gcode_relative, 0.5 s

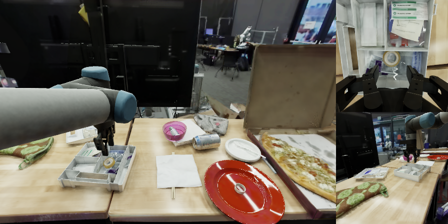R 403 135 95, -1 0 -100, 96 29 -1, 50. Camera 15 -242 518, 83 29 -47, 34 -94 3

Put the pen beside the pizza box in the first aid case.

G91 G1 X1.2 Y-0.2 Z0.0 A0.0 B0.0 C0.2 S49.6
